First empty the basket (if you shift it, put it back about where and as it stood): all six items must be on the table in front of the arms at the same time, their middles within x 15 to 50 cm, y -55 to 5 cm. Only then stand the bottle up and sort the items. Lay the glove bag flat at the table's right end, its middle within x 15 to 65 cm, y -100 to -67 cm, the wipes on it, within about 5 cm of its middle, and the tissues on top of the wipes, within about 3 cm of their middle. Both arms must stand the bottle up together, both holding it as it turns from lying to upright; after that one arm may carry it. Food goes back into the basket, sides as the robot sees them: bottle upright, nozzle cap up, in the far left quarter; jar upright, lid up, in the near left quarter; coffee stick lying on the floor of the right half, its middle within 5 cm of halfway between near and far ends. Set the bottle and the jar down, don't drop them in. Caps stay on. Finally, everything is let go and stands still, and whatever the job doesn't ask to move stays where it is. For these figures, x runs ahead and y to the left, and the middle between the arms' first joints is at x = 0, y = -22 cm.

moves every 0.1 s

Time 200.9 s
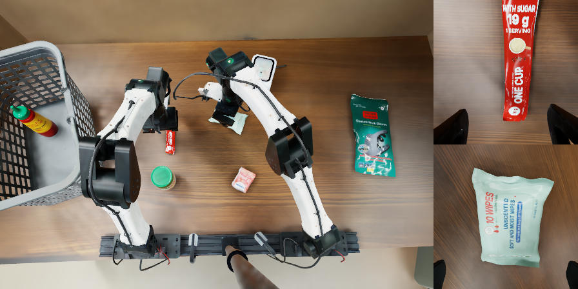C573 R512711346501600498539501592099 L458715331497600499600503507062

R494496503 L511508495497502499500
R497495502 L510506496497502499500
R497495502 L509506496
R497495502 L509505497
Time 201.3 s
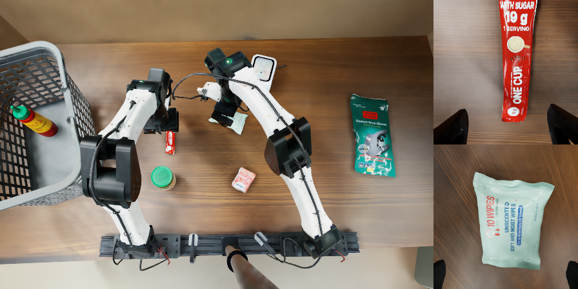C573 R512711346501600498540501592099 L458715330497600498600503506062

R497495502 L509504497
R498497501 L508503497
R499499501 L505501498
L502500499
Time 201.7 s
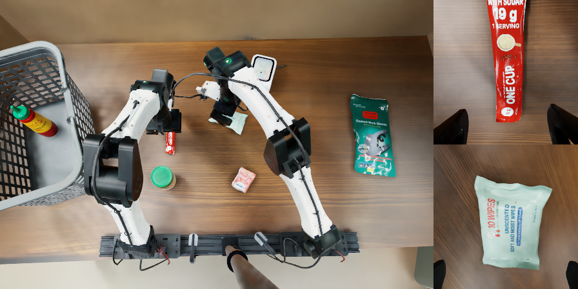C573 R511710346501600499540501592099 L460716330497600497600503504062

hold
hold
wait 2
R502512500499501500500 L501509499501499500500
R503524500 L501518497501498499500
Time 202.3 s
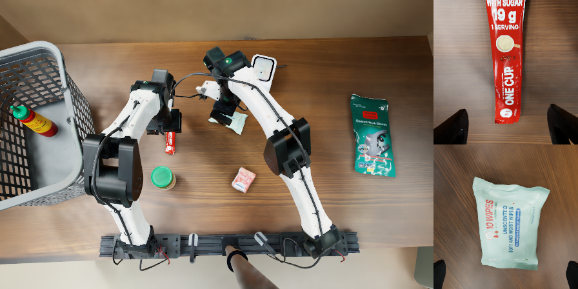C573 R511712347500600500540500592099 L461717330498600498600502505061

R505534498498502500500 L501525494
R507534494497502500500 L501527492499498500500
R506527495 L500526494
R505523496 L500524495
